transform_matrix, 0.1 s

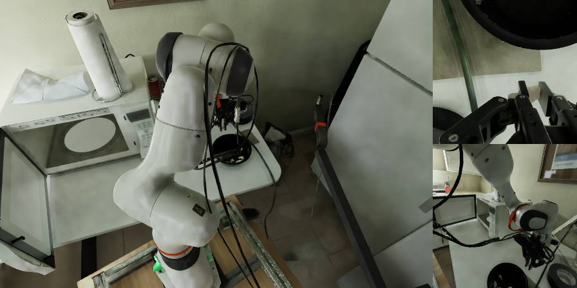R 429 -420 57, -12 2 -99, 23 97 0, 19. Camera -275 27 862, 58 -34 -74, -51 -86 0
matrix: -0.966 0.228 -0.122 0.429 0.227 0.974 0.024 -0.420 0.124 -0.004 -0.992 0.057; gripper: 0.019

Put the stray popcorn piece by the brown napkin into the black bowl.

matrix: -0.964 0.236 -0.123 0.418 0.235 0.972 0.026 -0.418 0.126 -0.004 -0.992 0.069
